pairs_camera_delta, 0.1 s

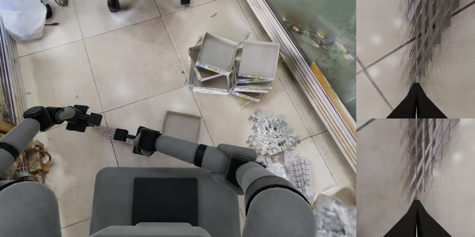R -146 105 915, -27 25 93, 20 -93 30, 0. L -359 27 943, 28 34 90, -19 93 -30, 0. Camera 944, 0 -30 -95

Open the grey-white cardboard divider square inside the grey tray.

R: position x=-3 y=-6 z=-11 rotation rx=+0.6 ry=-0.7 rz=+0.4 | L: position x=+4 y=-15 z=-10 rotation rx=+0.7 ry=+0.4 rz=+0.2
